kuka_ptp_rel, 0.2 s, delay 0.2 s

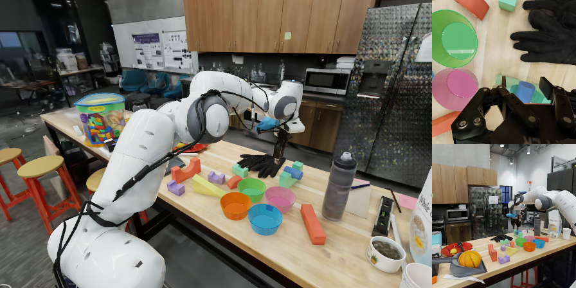R joints 0 40 -21 -71 18 108 70, 719 -166 119, 0 8 -100, 100 -4 0, 61. Camera -128 -323 611, 78 44 -44, 47 -88 -4

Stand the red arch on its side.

PTP_REL {A1 0.92, A2 -1.56, A3 1.08, A4 -2.10, A5 -0.45, A6 0.40, A7 -2.08}
GRIP(60.9)
